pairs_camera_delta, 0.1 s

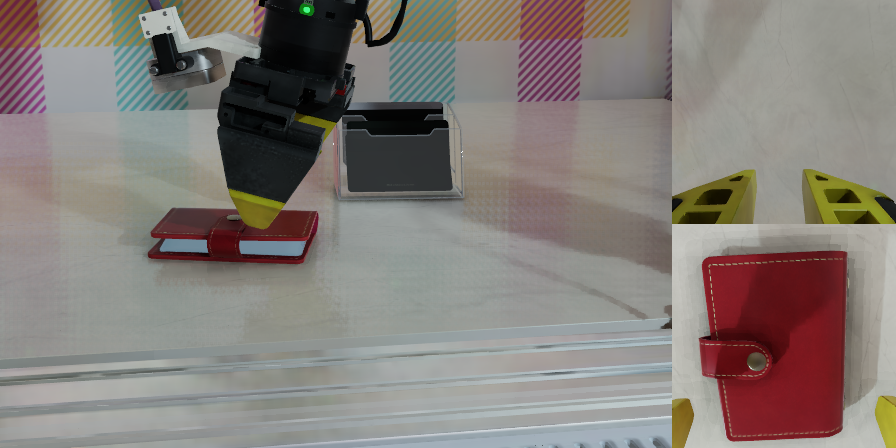R -42 -23 605, -23 92 32, 11 -30 95, 92. L -284 -101 564, 8 69 72, -7 72 -69, 23. Camera 197, 0 -95 -30

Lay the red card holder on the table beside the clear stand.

R: position x=+2 y=+16 z=+4 rotation rx=+0.2 ry=-1.1 rz=+0.2 grip=+1 | L: position x=+0 y=+0 z=+0 rotation rx=+0.0 ry=-0.1 rz=+0.1 grip=-1
